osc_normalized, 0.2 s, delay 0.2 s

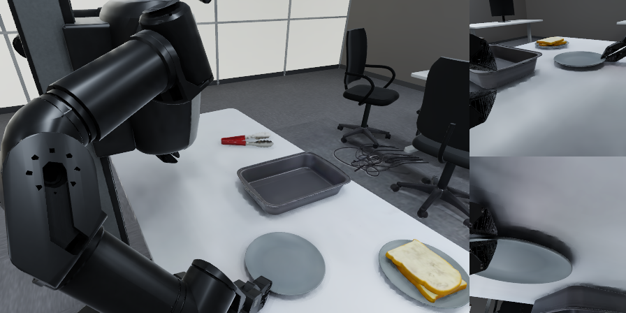R 121 -377 18, 73 42 -53, 47 26 85, 5. L 63 129 124, 52 -75 -42, -24 34 -91, 21. Camera -149 -746 624, 39 78 -49, 89 -45 0

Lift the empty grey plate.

[-0.002, -0.005, 0.062, 0.047, -0.084, 0.003, 1.00, 0.000, 0.000, 0.000, 0.000, 0.000, 0.000, 0.52]
